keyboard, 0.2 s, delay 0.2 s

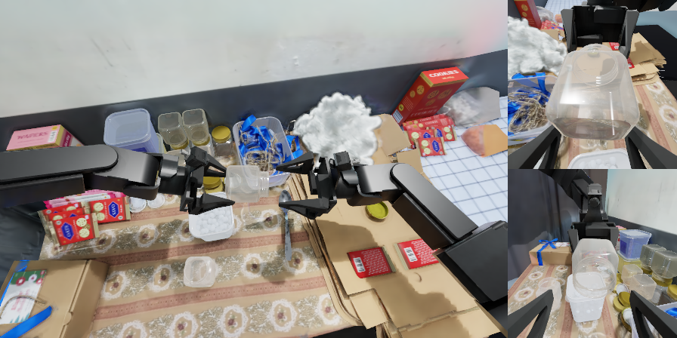R 59 412 201, -100 -1 -2, -2 0 100, 79. L -53 429 203, 90 43 4, 5 0 -100, 62. Base. Camera 629, 0 86 50, 100 0 0

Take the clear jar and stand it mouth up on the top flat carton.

R> f1 L> a2 w1 x5
